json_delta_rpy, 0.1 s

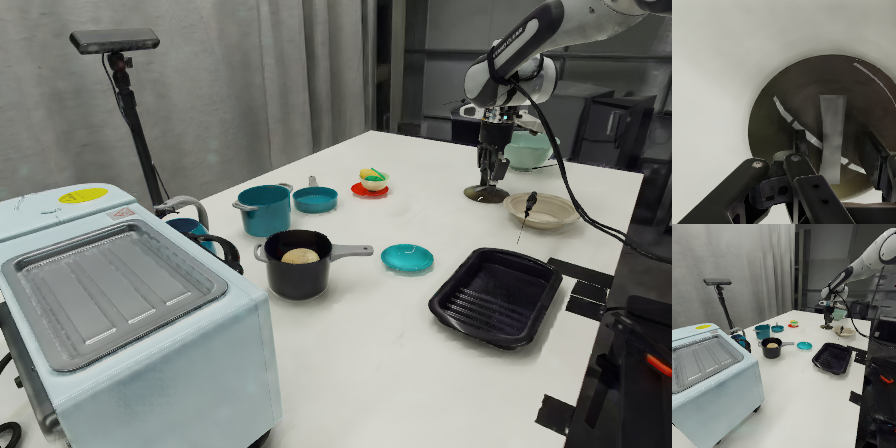R 517 -526 26, 0 0 -100, -60 80 0, 39. Camera 294 502 435, 50 -74 -46, -84 -55 -3

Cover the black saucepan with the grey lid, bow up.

{"arm": {"grip": 0.40}}
